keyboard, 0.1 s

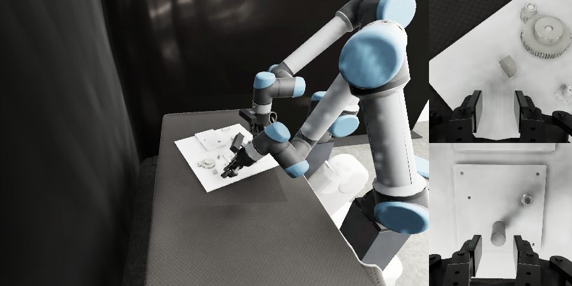R 188 611 883, 0 100 0, -46 0 89, 30. L 44 654 729, -59 79 19, 30 -1 95, 30. Camera 696, 0 57 82, 100 1 0

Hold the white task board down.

R> f3
